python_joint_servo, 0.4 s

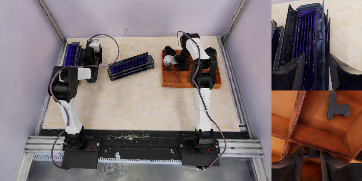R joints 5 144 129 -79 -14 -105, 478 -259 21, -10 24 -97, 94 33 -1, 31. L joints -5 118 63 36 -12 7, 553 291 81, 94 11 -32, 5 -98 -18, 44. Camera -184 -40 956, 48 6 -88, 3 -100 -6
right.servo_j([0.086, 2.513, 2.257, -1.377, -0.243, -1.836])
right.gripper.move(0.031)
left.servo_j([-0.093, 2.052, 1.105, 0.628, -0.204, 0.130])
left.gripper.move(0.044)

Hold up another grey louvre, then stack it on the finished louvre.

left.servo_j([-0.098, 2.057, 1.105, 0.640, -0.208, 0.130])
